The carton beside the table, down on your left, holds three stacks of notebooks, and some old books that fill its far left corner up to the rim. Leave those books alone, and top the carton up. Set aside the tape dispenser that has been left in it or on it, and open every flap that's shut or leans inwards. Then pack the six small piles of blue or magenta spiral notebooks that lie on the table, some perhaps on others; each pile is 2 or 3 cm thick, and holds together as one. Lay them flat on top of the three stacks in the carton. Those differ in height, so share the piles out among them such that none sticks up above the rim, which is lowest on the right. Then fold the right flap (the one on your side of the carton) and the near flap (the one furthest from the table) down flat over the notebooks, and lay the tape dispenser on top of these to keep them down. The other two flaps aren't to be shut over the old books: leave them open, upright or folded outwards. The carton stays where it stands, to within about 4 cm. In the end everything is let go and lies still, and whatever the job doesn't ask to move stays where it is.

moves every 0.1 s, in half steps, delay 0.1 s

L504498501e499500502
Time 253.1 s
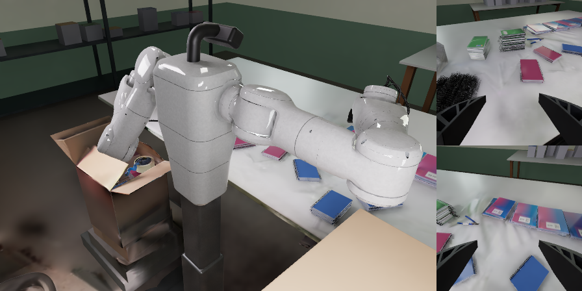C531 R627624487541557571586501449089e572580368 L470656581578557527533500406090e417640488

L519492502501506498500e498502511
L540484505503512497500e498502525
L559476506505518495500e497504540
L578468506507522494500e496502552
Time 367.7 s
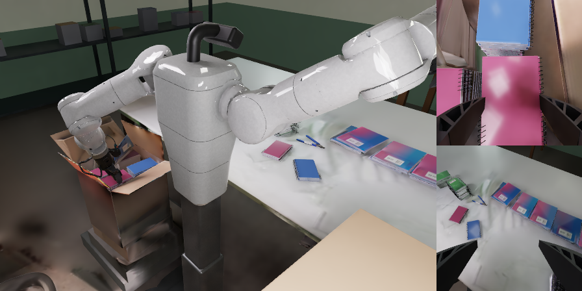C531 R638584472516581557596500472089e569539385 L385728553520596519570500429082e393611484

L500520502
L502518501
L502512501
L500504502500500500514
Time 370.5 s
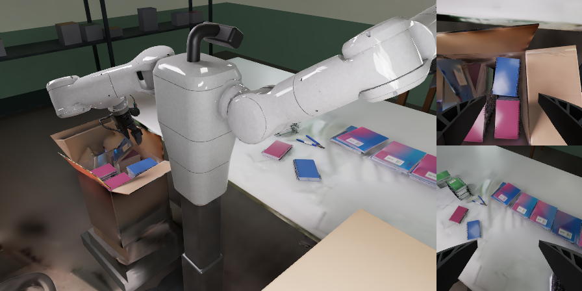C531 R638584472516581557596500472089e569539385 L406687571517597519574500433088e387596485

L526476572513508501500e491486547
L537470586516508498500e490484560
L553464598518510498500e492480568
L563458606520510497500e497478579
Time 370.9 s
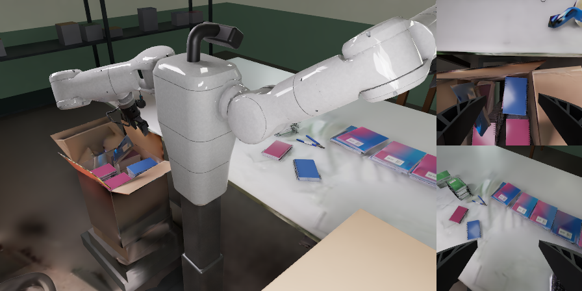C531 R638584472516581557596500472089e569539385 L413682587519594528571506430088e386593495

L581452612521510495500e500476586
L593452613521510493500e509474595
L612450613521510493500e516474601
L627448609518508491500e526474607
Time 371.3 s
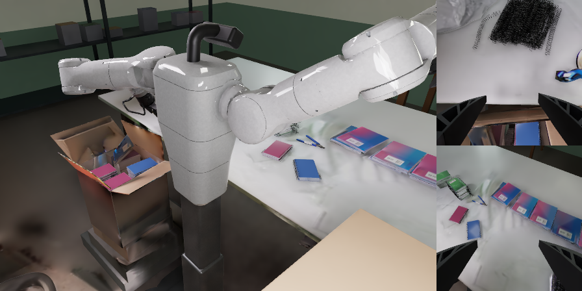C531 R638584472516581557596500472089e569539385 L427673607525588540568513428088e386589510

L645448598518508487500e537476608
L656452590516506488500e547476608
L666458575513504486500e559478609
L677462560509502486500e571482606
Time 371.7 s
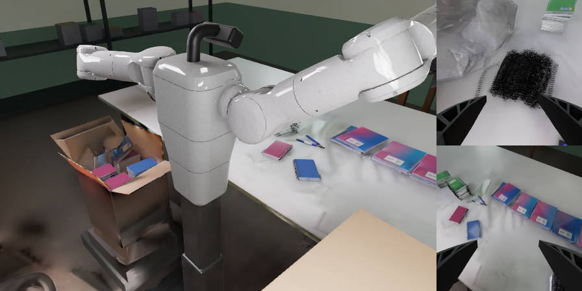C531 R638584472516581557596500472089e569539385 L459661630535579551568516428088e394584534

L681472540505500486500e582486601
L687480524503500487500e591490595
L687496500495498489500e601494586
L682512476489496490500e609500576
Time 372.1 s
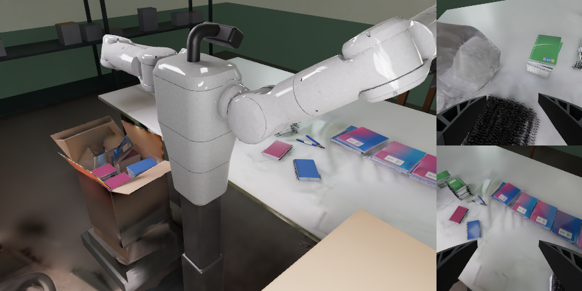C531 R638584472516581557596500472089e569539385 L495655638542573554571511431088e411581554

L678512461490494492500e613500565
L669518442486494495500e618504554
L657532418482494500500e620508543
L643540401480494503500e619512531
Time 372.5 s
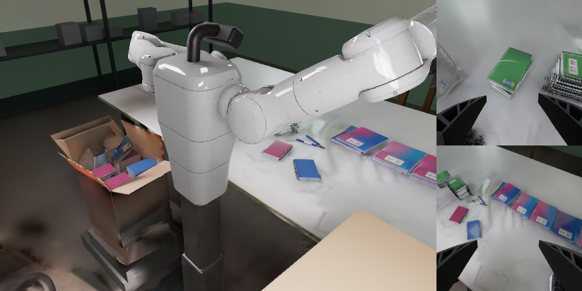C531 R638584472516581557596500472089e569539385 L529659630542576550576501435088e433582566

L630544384479494507500e618516521
L609548373478494512500e613516509
L596548363476496512500e607518501
L575546360477498514500e599518494
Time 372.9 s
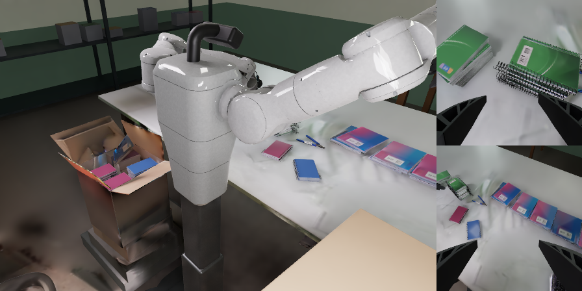C531 R638584472516581557596500472089e569539385 L551667610535584541580496440088e454584570

L561540362480500517500e592518488
L545536365480500519500e585516484
L535530372481500517500e575516480
L524524387485502516500e561514481
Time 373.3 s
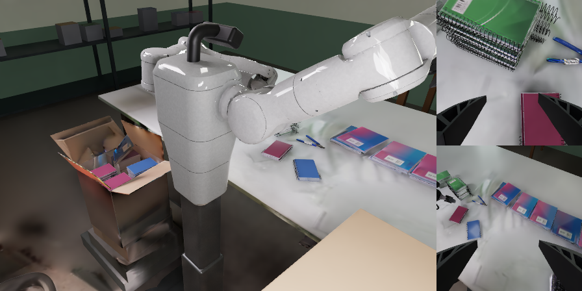C531 R638584472516581557596500472089e569539385 L562675582523593527582496443088e472588568

L515518402487502515500e553512481
L509512420491502513500e541510484
L507508443494502508500e528506487
L502504467495500505500e517504492
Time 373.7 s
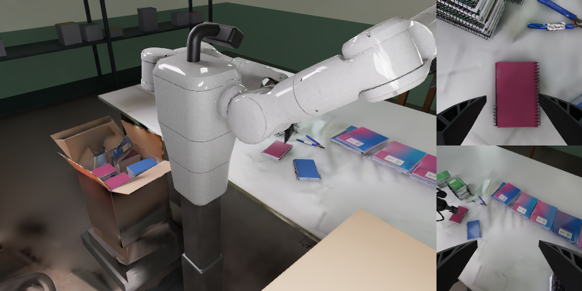C531 R638584472516581557596500472089e569539385 L565679560512598517582500442088e483590564

L500502490e505502497
hold
hold
hold
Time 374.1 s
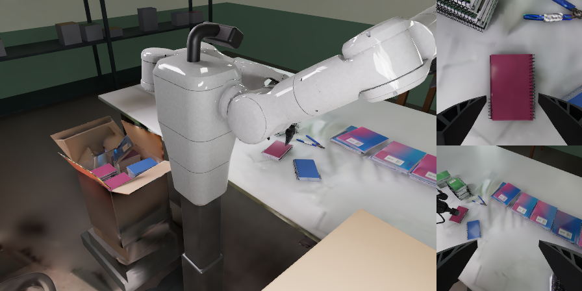C531 R638584472516581557596500472089e569539385 L565680558511598516582500442088e485591563

hold
L503512503
L505522505
L506530507
L504532507
L501520504
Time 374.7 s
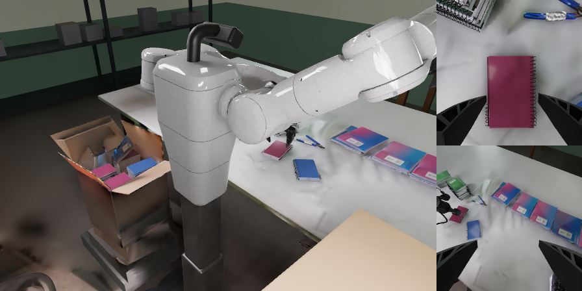C531 R638584472516581557596500472089e569539385 L567683559511598515582500443088e486592563

L500518502
L503522503
L499528504
L499530504
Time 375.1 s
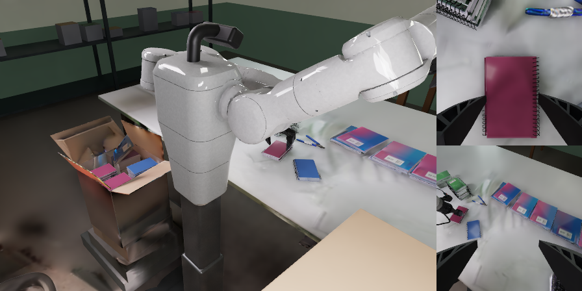C531 R638584472516581557596500472089e569539385 L567688559511598515582500443088e487594562

L499524502
L498518500
L500508500500502500460
L500504500500502500460
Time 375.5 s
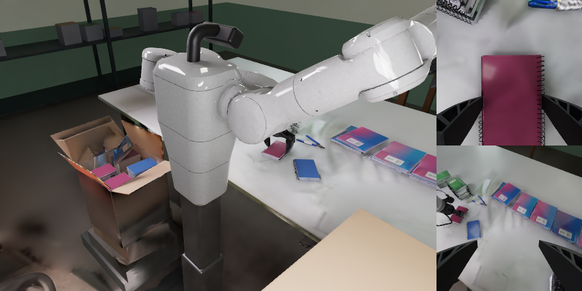C531 R638584472516581557596500472089e569539385 L567692560511598515582500443085e488596561

L500502500500500500460
L500502500500500500460
L500502500500500500460
L496472501
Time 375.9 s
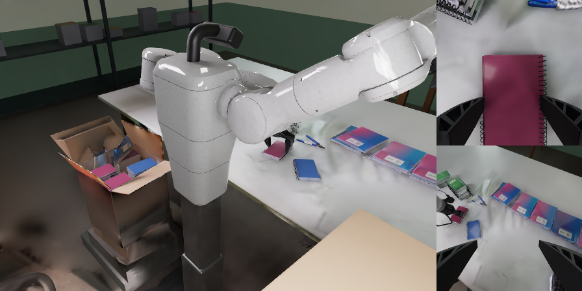C531 R638584472516581557596500472089e569539385 L567692560511598515582500442082e488596561

L495440503
L482422521501502498490
L469424534
L447434546501502498490
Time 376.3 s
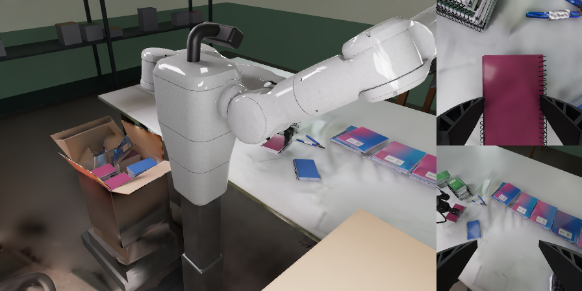C531 R638584472516581557596500472089e569539385 L566684560511598515581500441082e485592563

L442438549501504498490
L436440551502504500490
L438438548
L464460531
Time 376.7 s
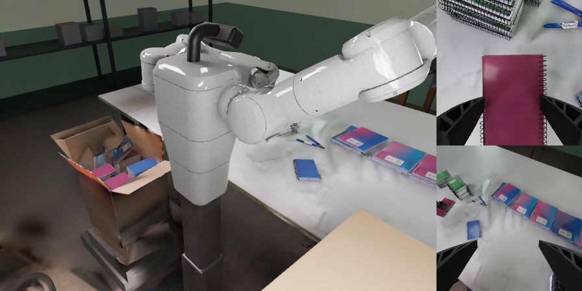C531 R638584472516581557596500472089e569539385 L552671569511598515579501438082e471585569

L489482515
L500494500
L500496502
L500496502
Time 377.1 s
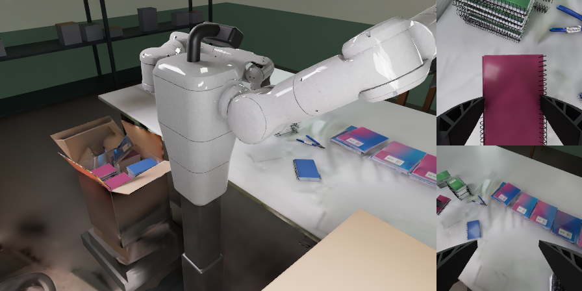C531 R638584472516581557596500472089e569539385 L549668572511598515579500439082e466583570

L500496502
L502496501
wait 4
L497500505e494500501
L493504520501498494490e482502502
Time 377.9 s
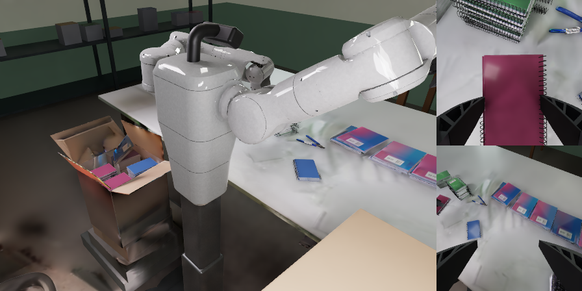C531 R638584472516581557596500472089e569539385 L549667572512598515579500439082e465583570

L486508545502494489490e462506503
L473514566505490486490e445508503
L460518582506488482490e430510501
L443518596507488480490e413510497
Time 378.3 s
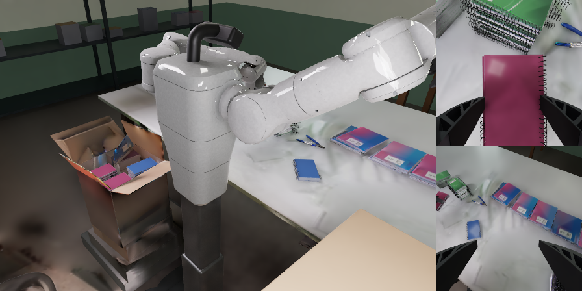C531 R638584472516581557596500472089e569539385 L547668582521596519581494442082e457584570

L423518607510486481490e401508489
L404514612514486480490e392504481
L387508610516490480490e384500471
L361506606519492483490e378496458
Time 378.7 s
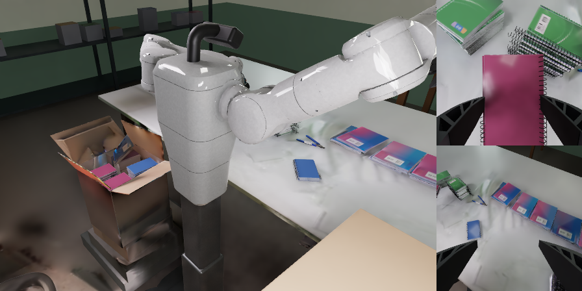C531 R638584472516581557596500472089e569539385 L533669604534589529583485447082e437585567

L342504594520494489490e380490445
L327500575519498493490e383484434
L318496555518500498490e388476422
L307492535517504502490e396468412
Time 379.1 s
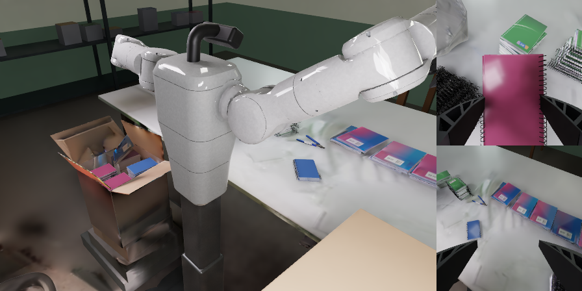C531 R638584472516581557596500472089e569539385 L503668622542580542582486445082e414582556

L307490510516508506490e406464403
L306488490513508511490e419460396
L315486467508508515490e433456395
L323488448504508517490e448454397
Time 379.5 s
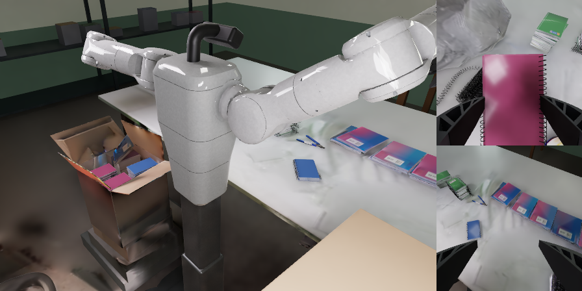C531 R638584472516581557596500472089e569539385 L466665623542578547578496437082e396575537

L334488437500510518490e461454400
L351488431496510519490e473456408
L368488431494506518490e482460418
L389488432494506516490e491464428
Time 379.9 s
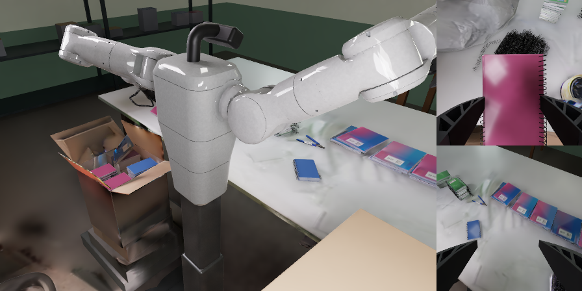C531 R638584472516581557596500472089e569539385 L435663610536583544572505431082e388567518

L410490442495504514490e496470441
L435492454496502509490e498478457
L464498470496502507490e500488475
L484502485e500494492
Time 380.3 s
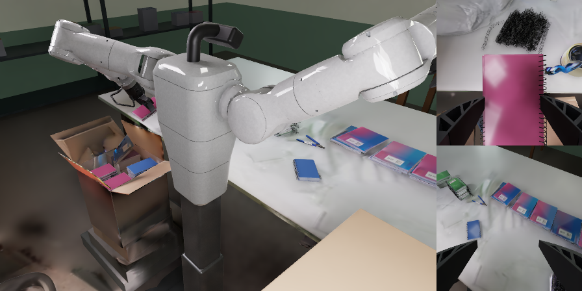C531 R638584472516581557596500472089e569539385 L419660600530587540570509429082e387561508

L499502494
hold
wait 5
L485508496e499506494
L447530484499496504490e493520481
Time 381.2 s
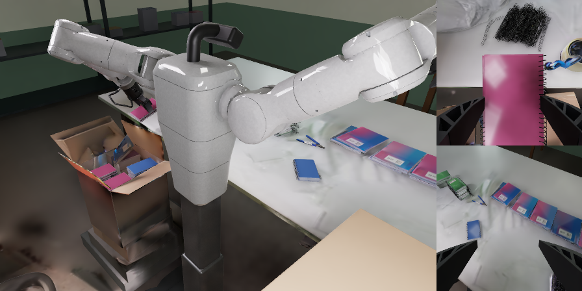C531 R638584472516581557596500472089e569539385 L418661599529587539569509428082e387562506

L398566461495490512490e488542466
L374602432491488514490e485562454
L377634400484488512490e488580449
L398656370478492510490e492592450
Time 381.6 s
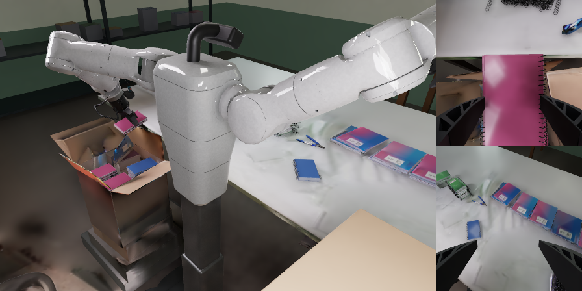C531 R638584472516581557596500472089e569539385 L397677588519592535571512431082e385570500

L434664356473496507490e499594455
L471652357472500503490e506588464
L498624381477504499490e508572473
L509578426487504499490e507546486
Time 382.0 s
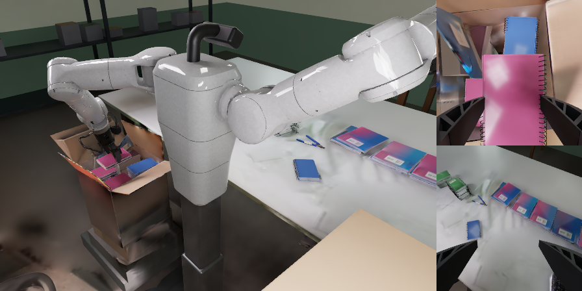C531 R638584472516581557596500472089e569539385 L384707559513598517571503430082e385586492

L507532471e503520495
L503508495
hold
hold
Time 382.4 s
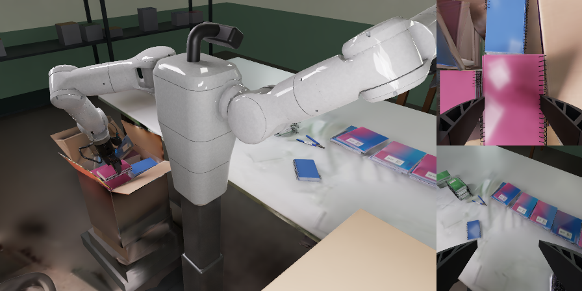C531 R638584472516581557596500472089e569539385 L385714553514598514570500429082e386591490

hold
L498514500
L500526500
L502530500
L503526503
L503526503
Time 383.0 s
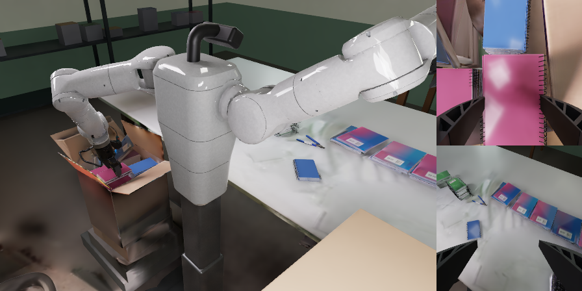C531 R638584472516581557596500472089e569539385 L385718552514598514570500429082e386594491

L500528502
L500530500
L500518500
L500516500
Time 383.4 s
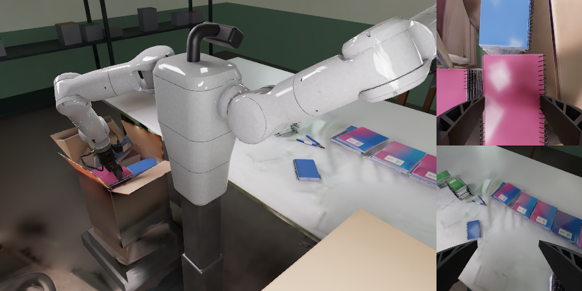C531 R638584472516581557596500472089e569539385 L385724553514598514570500429082e387598493

L500520500
L500518502
L503510503
L501504504500500500514
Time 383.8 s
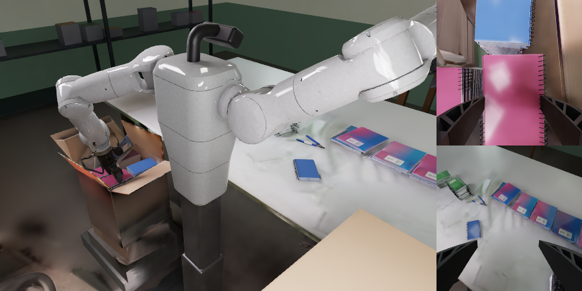C531 R638584472516581557596500472089e569539385 L385727552514598514570500429082e387601494

L500502502500500500509
L500500502500500500507
hold
hold
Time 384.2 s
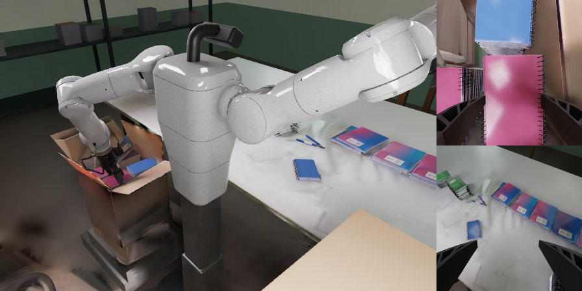C531 R638584472516581557596500472089e569539385 L385727553514598514571500429088e387601494

hold
L500472500
L500444500
L502432501500504500500
L506432501498506500500
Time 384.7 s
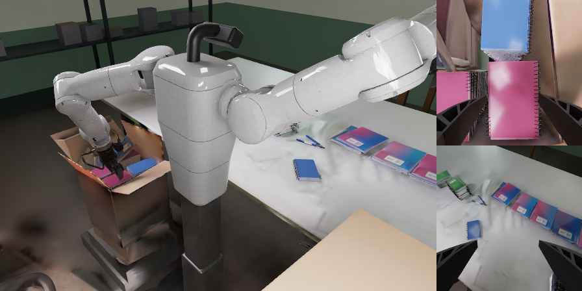C531 R638584472516581557596500472089e569539385 L386720554514598514570500428088e386596493

L534434521498518500500
L557438538500530502500
L572438550500536500500
L572436548500536500500
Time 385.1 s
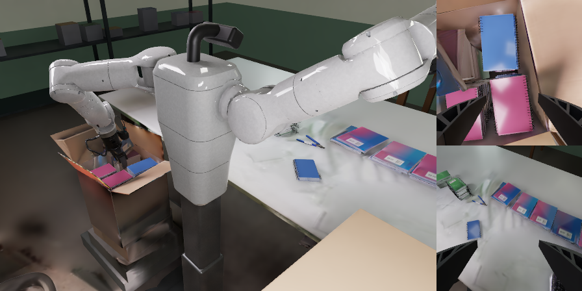C531 R638584472516581557596500472089e569539385 L394707559516598511559500419088e385587495

L570436551500536502500
L572438548500536502500
L573438548500536500500
L574438544500536500500
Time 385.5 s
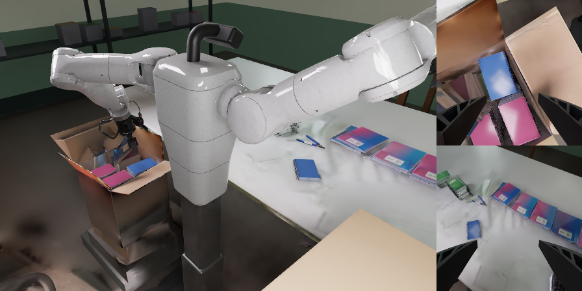C531 R638584472516581557596500472089e569539385 L409695569518598507537500407088e384580504

L576436541500536502500
L579436538500538500500
L583438535500538500500
L582438533500536502500
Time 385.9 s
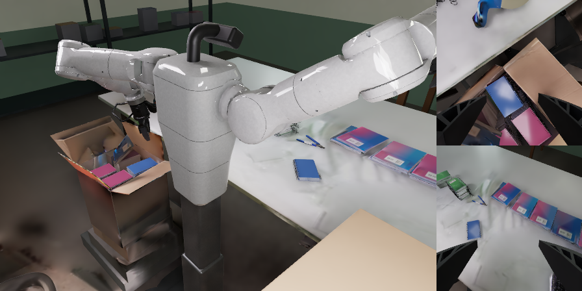C531 R638584472516581557596500472089e569539385 L424682577519598502512499401088e386577513

L585438529500536500500
L587438526502536500500
L588438524502536500500
L589438519500536500500
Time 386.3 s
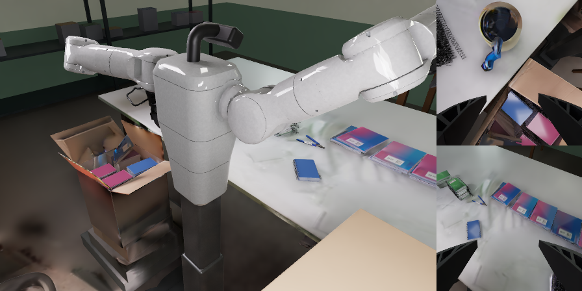C531 R638584472516581557596500472089e569539385 L441669583519598497486499401088e389576523

L589438519502536500500
L591438519502536500500
L592438521502538500500
L592438523502536500500
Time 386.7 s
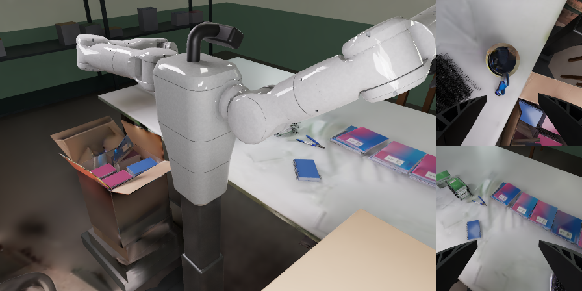C531 R638584472516581557596500472089e569539385 L459657586517598492462499408088e394577534

L557462515501520498500
L522486507501508498500
hold
hold
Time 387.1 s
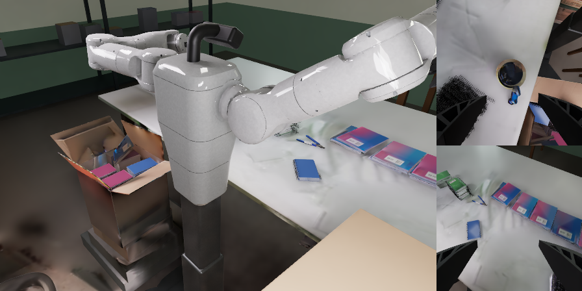C531 R638584472516581557596500472089e569539385 L468650588517598491450500413088e399578542

hold
L502500501e503500503
L513504503498502500500e509502512
L528510504498506499500e518504524
L542516502496510499500e529506534
L556522501494514499500e540510544
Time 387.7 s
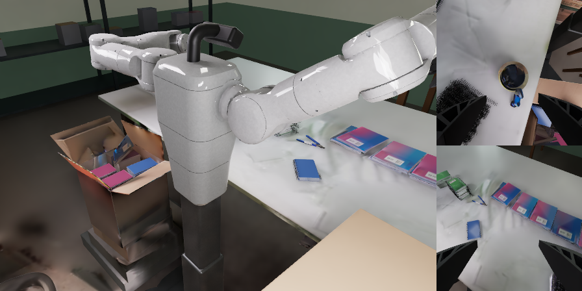C531 R638584472516581557596500472089e569539385 L472651589517598489448500415088e402578545

L570528499491518498500e552512551
L582530499493520498500e563512557
L592534496493522498500e574512558
L602538489492524500500e586514559
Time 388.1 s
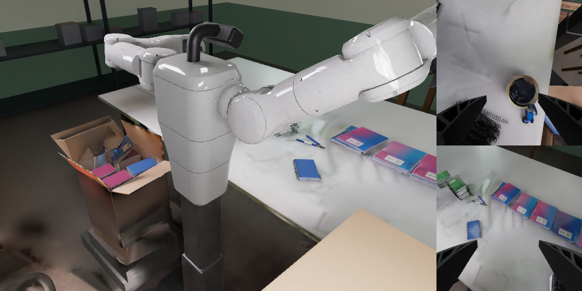C531 R638584472516581557596500472089e569539385 L486657590517597482438496422088e413581555

L611540483492524500500e598516556
L617540474494528499500e607516550
L619544465494530501500e616514544
L623542458494530501500e626514535
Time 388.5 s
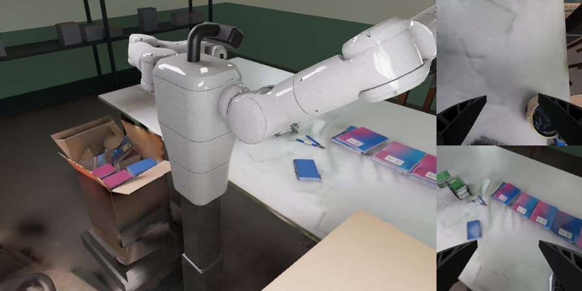C531 R638584472516581557596500472089e569539385 L508665586513596475425493434088e432583566

L628540450496530501500e633512523
L628538442499530502500e634512511
L626534434500532502500e637510497
L624532427500532500500e636508485
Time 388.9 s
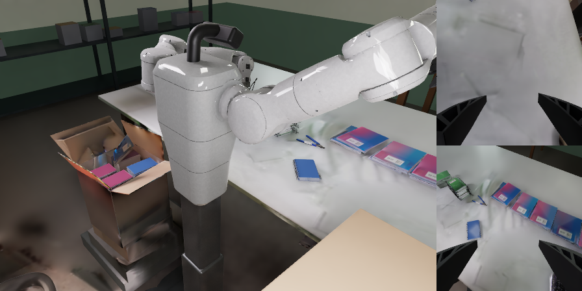C531 R638584472516581557596500472089e569539385 L530672578507595471414491449088e455586570

L621530421502532500500e634508474
L615524416504532499500e626506461
L610520409506530499500e620504452
L603516409508528498500e610502444
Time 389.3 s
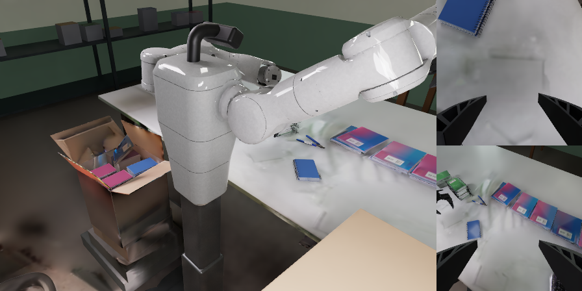C531 R638584472516581557596500472089e569539385 L557678561500596472404492472088e484587564

L595512407505528497500e600502439
L587506409505528497500e589502435
L578504415507524496500e577500434
L568502416507522494500e565500437
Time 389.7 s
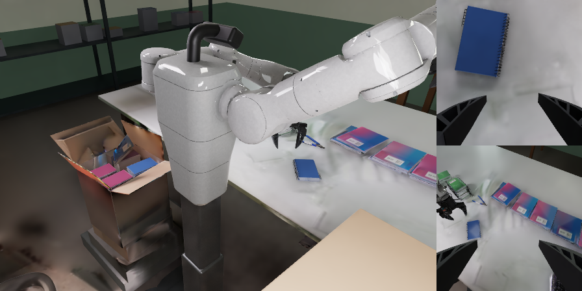C531 R638584472516581557596500472089e569539385 L575680544498597476401495490088e503588552

L558500424505520495500e552498444
L548498435505516497500e545498448
L539498447505512497500e533498457
L527498458503510497500e522498470
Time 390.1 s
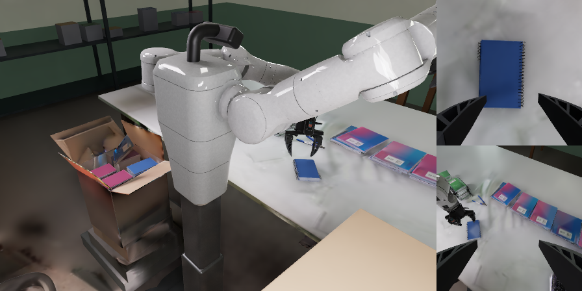C531 R638584472516581557596500472089e569539385 L586680530498598480400499502088e513588542

L515498476501506498500e512500483
L506498490e505500495
hold
hold
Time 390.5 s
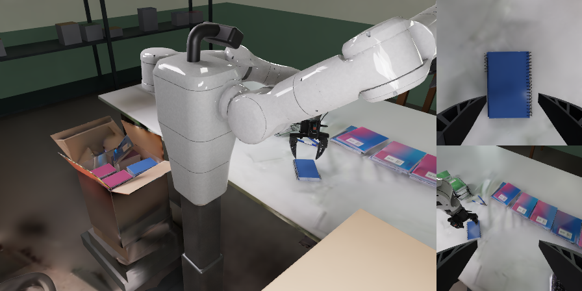C531 R638584472516581557596500472089e569539385 L589680525499598481400500506088e516588538

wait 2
L502510493
L503522489
L504530483
L502530483
L501522487
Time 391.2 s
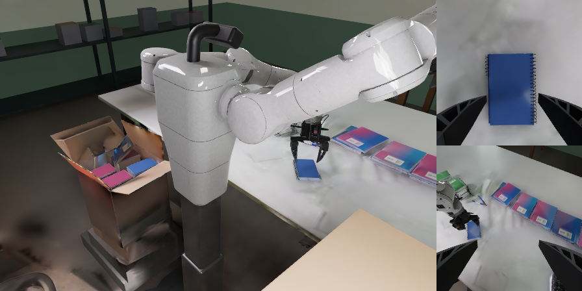C531 R638584472516581557596500472089e569539385 L590683523499598481400500506088e517590536

L498522492
L499526496
L497530495
L496532493
